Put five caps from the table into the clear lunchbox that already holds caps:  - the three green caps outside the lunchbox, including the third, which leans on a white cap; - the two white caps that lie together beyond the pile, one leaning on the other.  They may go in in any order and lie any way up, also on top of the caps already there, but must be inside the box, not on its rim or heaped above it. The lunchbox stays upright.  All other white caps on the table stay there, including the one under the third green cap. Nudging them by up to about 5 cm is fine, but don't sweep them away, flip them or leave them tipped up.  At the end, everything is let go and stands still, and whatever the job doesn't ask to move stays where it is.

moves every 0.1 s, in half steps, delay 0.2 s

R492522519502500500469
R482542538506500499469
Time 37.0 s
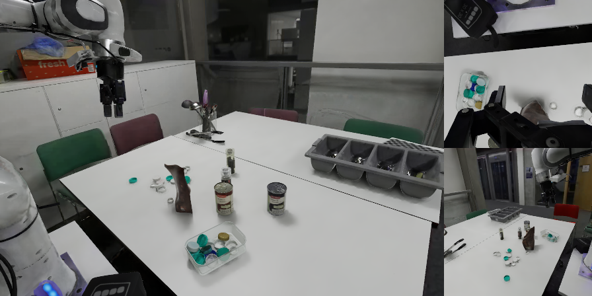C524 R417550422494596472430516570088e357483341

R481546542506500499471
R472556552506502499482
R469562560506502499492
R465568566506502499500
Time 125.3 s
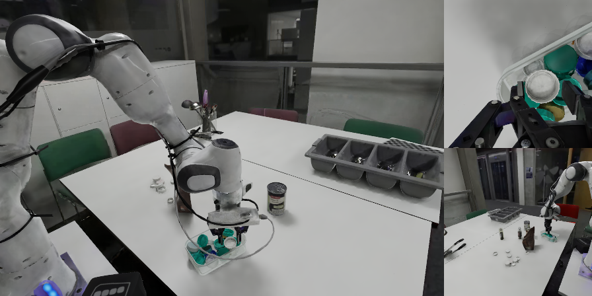C524 R500648392499600500400499493049e423498373

R459406515500504500500
R427392527498508500500
R403414533498512500500
R391440535496512500500
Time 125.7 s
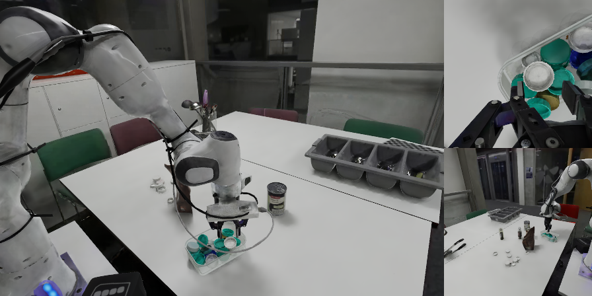C524 R499640393500600501400500493049e418494372

R393464530496514500500
R421482515496512500500
R427488516498512500500
R428490520498512498500
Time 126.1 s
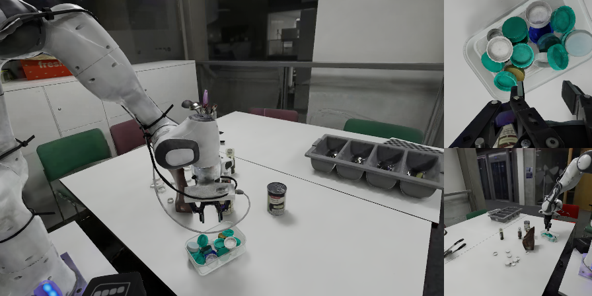C524 R486632399500600501400500497049e406487369

R421492529498512498500
R439492527498510496500
R437490531500510496508
R435490534499512494508
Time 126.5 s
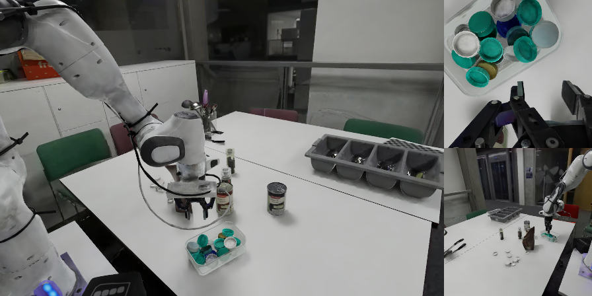C524 R473630403497600500400497501049e398484368

R426492539499512494506
R443492533499510494500
R442492537499510494500
R440492539501512494500
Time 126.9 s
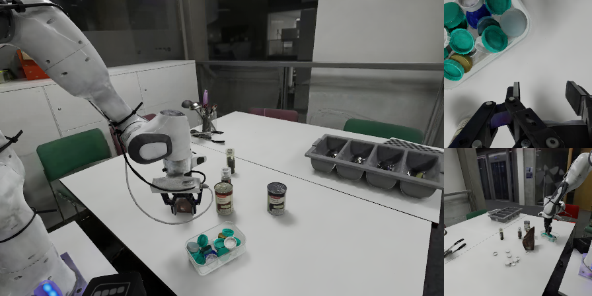C524 R462630408497600499400497505057e393482366

R431494548501512494500
R446494540501510494500
R445494545502512496500
R443494549502512496500
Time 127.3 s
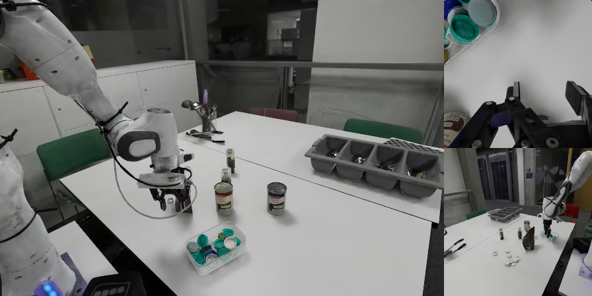C524 R453629412497600499400498508057e388481365

R436496558502514496500
R449498548502512496500
R446498555504512496500
R444500559504514498500
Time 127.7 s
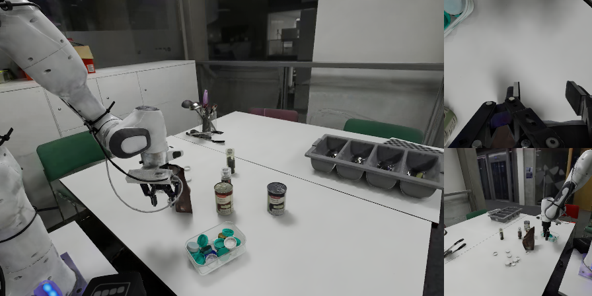C524 R442629419498600498401498511057e384481365

R435500568504514498500
R450500558504512498500
R449500562504514498500
R447502566504514498500
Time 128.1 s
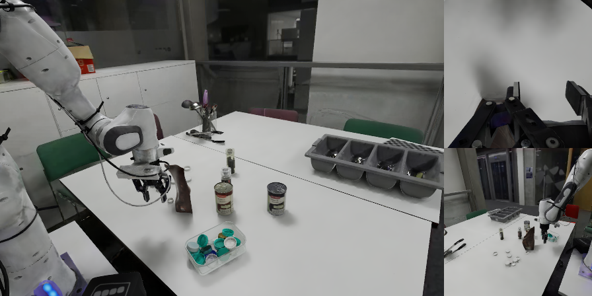C524 R433629426499600498401499514057e381481366

R440504577504516500500
R453504568504514500500
R454506576504514500500
R453510582504514502500
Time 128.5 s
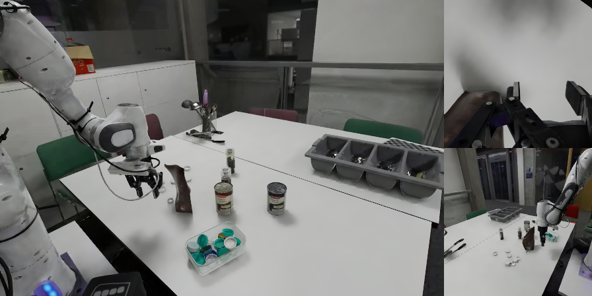C524 R425629433500600498402500518057e380481367

R446514593502514502500
R457514581502512502500
R462518587502512502500
R467518594500512502500
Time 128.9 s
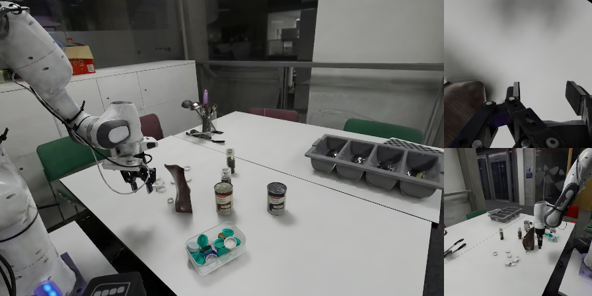C524 R417629441500600499402501522057e379481369

R466520605500514502500
R472520590500512502500
R479522593500512502500
R485524598498512502500
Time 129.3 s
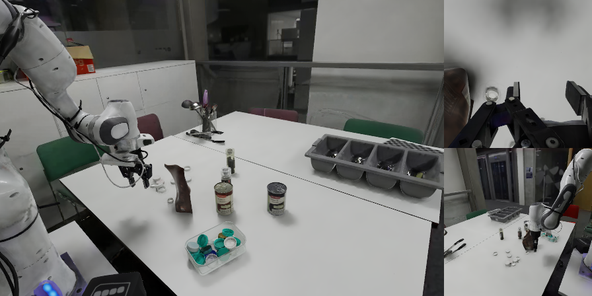C524 R412629450501600500403501525057e381482373

R487522610498512502500
R488522592498510502500
R499524593496512502500
R509524596496512502500
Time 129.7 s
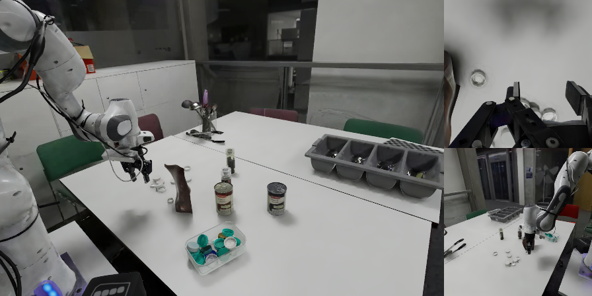C524 R409630463501600501404500529057e386485381

R518524607494514503500
R518524588494512503500
R528526589494512501500
R537528590494512501500
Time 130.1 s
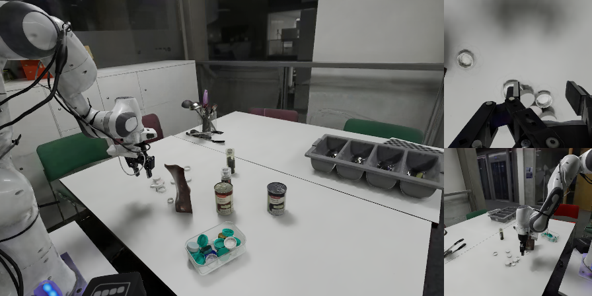C524 R409631474500600502405499533057e390488388

R544528600496512500500
R536526582496510500500
R544528582496512498500
R550530583494512499500
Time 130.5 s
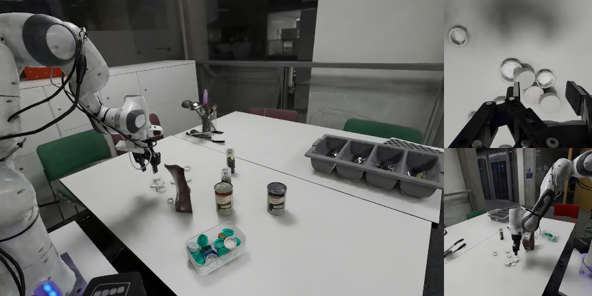C524 R413632485499600502407498536057e395493395

R559528590494512499500
R549526575494512499500
R553528578494512499500
R556530580494512499500
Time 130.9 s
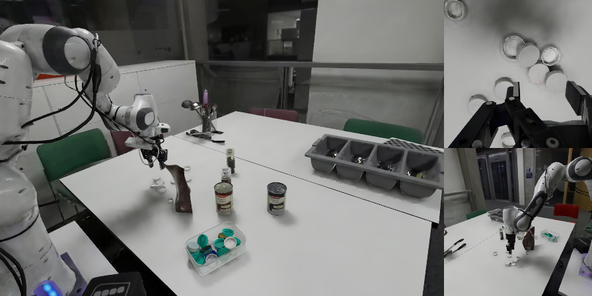C524 R419633495499600502408498539057e399498401

R565530589496512496500
R553530572496512496500
R555532574496512496500
R559532578494512499500
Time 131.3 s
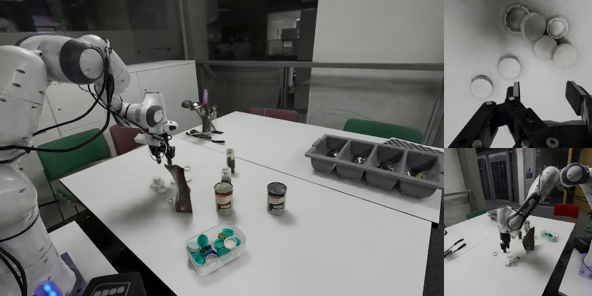C524 R425634503498600502409498542057e402504406

R566532587494512497500
R557530574494512497500
R555538572496512496500
R552540568496512496500
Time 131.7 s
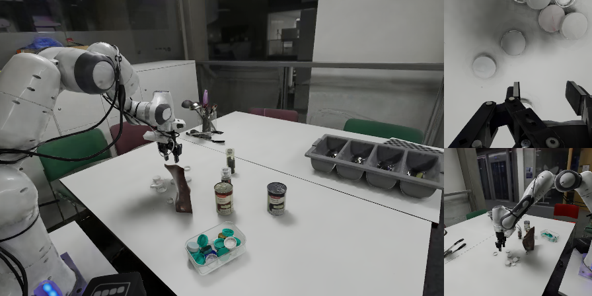C524 R432635512498600502411498545057e405511411

R552540566496512496500
R547540561496512496500
R542538553496510496500
R533540542496508496500
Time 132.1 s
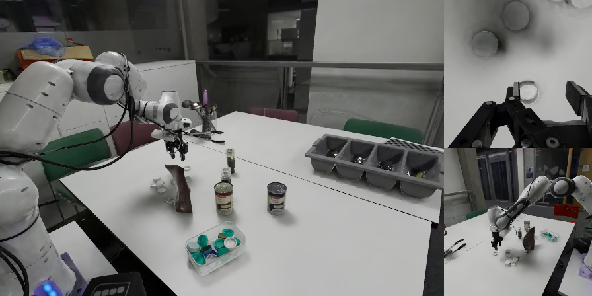C524 R439637522498600502412498548057e408520417

R528542533494508497500
R523542526494506497500
R521540522496506496500
R518540520496506496500
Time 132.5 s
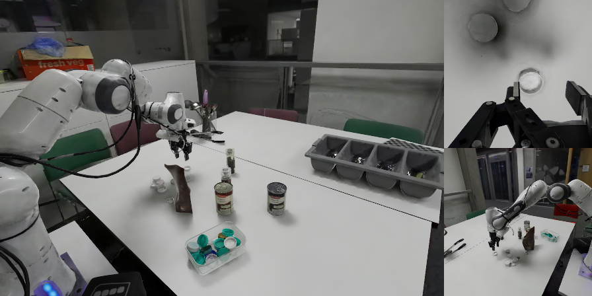C524 R442640526498600502413497550057e409527421

R518538516496504496500
R518538514496504496500
R517532510495504494500
R515528508495504494500
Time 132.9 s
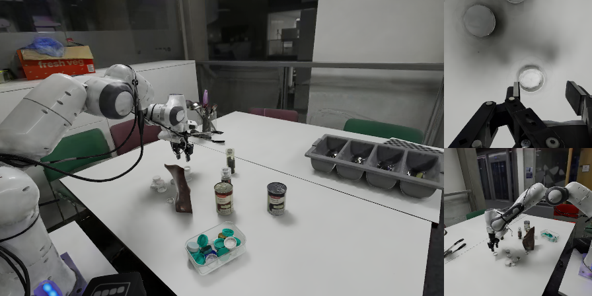C524 R443642528498600502414497550057e410531422

R513522507495504494500
R513520505495504494500
R512520503493504495500
R512520503493504495500
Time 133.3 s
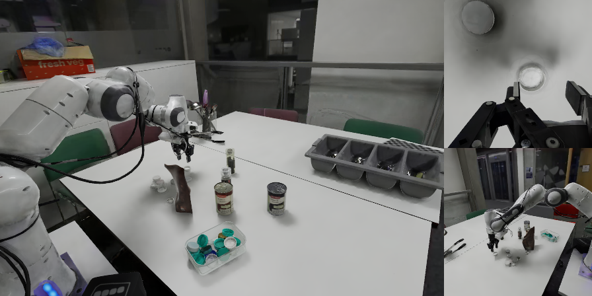C524 R443644529498600502414497550057e410533423

R511518505496504496500
R509514507
R507506505
R504500504
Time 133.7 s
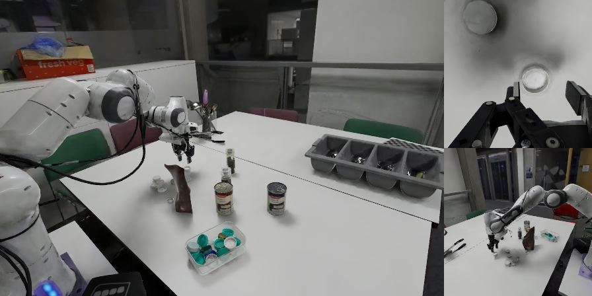C524 R444646529499600500414500551057e409535424

R502496500
R500494498
R498496496
R498498496
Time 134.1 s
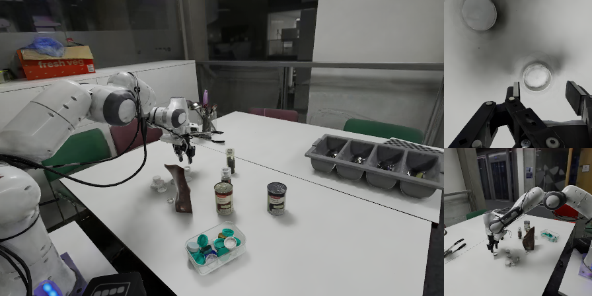C524 R445646530500600499415500552057e409537425

R498498496
R498498496
R498498496
R498498496
R498498496
R498514496
R500528496
R500534496
R502540500
R502540504
R505536507
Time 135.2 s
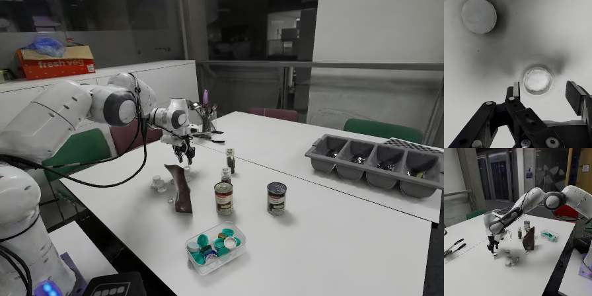C524 R445648529499600498415500552057e409538425

R507532511
R508526515506500497500
R510524517508500497500
R510526519508500497500
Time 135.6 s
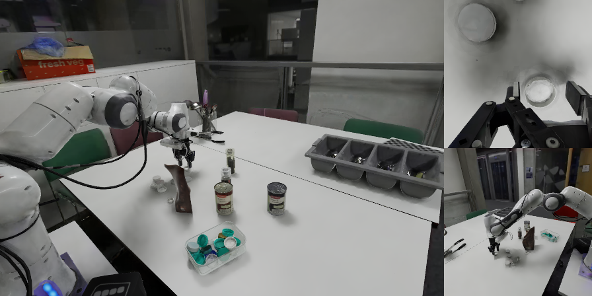C524 R444653527498600497415500552057e410539425

R510528519506500497500
R510524517506500497500
R510518519506500497500
R510514521508500497500
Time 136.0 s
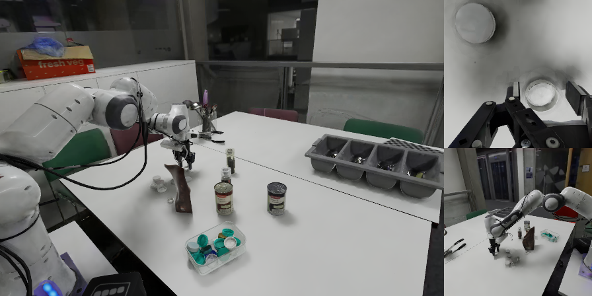C524 R444655527498600497415500552057e410540426

R510510521508500497500
R508510521508500497500
R508510519506500497500
R508510515
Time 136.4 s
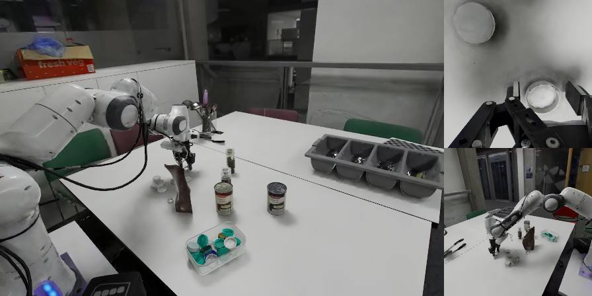C524 R444655527498600497415500552057e410541426

R505508511
R503506508
R500502504
hold
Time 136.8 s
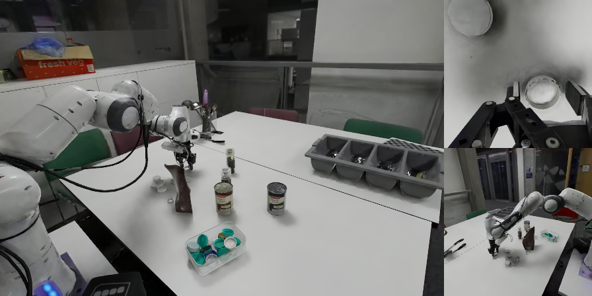C524 R445657529499600499415500552057e410543426

hold
hold
hold
hold
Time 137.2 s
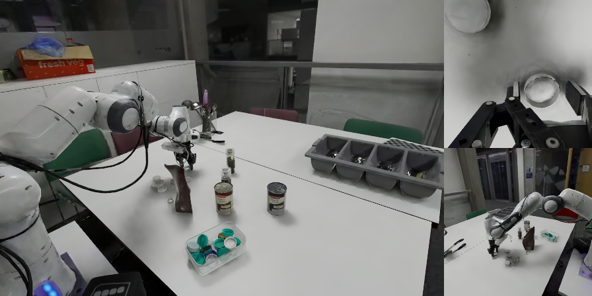C524 R445657530499600500415500552057e410544426

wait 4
R500498498500498500460
R500498498500498500460
R500498498500500500460
R500498498500500500460
R500498496500500500462
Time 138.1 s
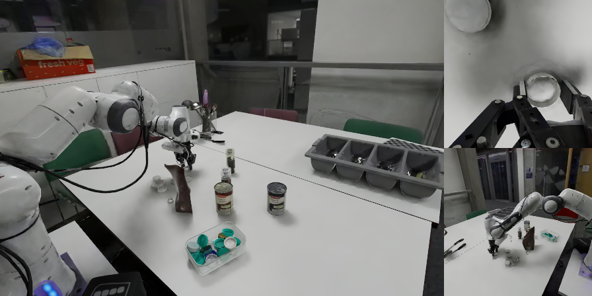C524 R445657530500600500415500552041e410544426

R500498498500500500462
R500498498500500500462
R500498496
R500498496
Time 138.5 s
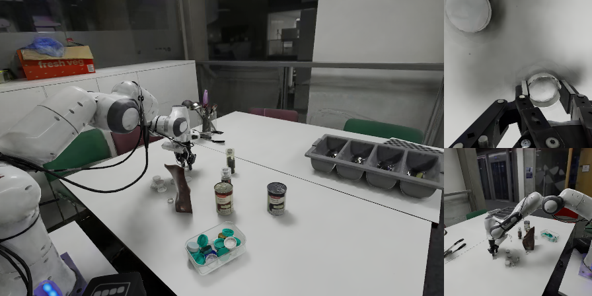C524 R445657530500600499415500552039e410543426

R500498496
R500498498
R498472496
R498446496
R477414472500502500490
R456392449500506500490
R437406427498508502490
R428426414498508502490
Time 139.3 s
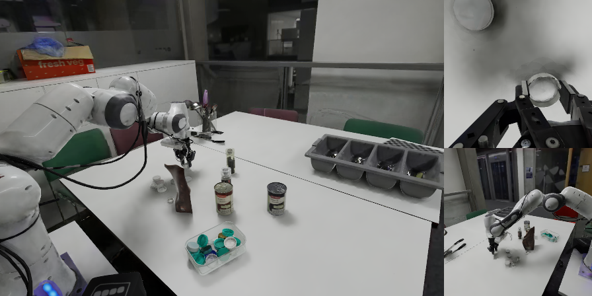C524 R445650530501600500415500552039e409538425

R421450406498508504490
R435472425500508504490
R433480427501508506490
R431480429503510506490
